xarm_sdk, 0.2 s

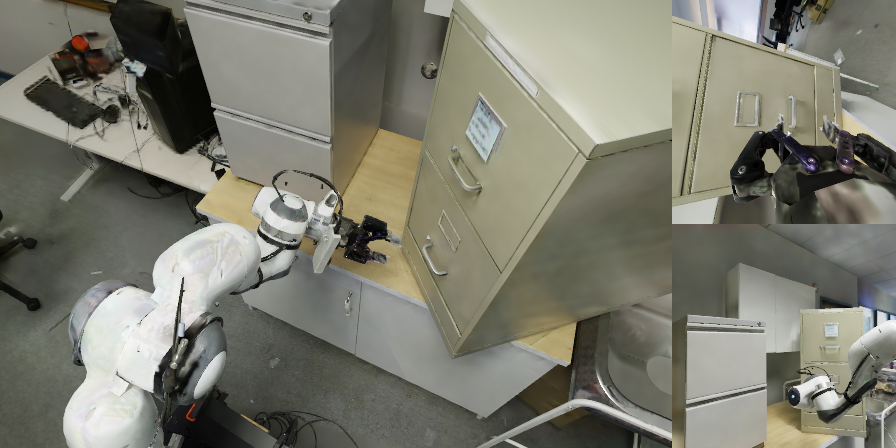R 649 -193 246, 29 -90 -32, -26 24 -93, 66. Camera 110 -346 1106, 51 30 -81, 50 -87 -1
arm.set_servo_cartesian([649.4, -193.5, 246.3, -108.7, -9.5, -158.8])
arm.set_gripper_position(701)

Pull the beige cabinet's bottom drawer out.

arm.set_servo_cartesian([659.6, -211.2, 240.4, -108.7, -9.4, -158.3])
arm.set_gripper_position(694)
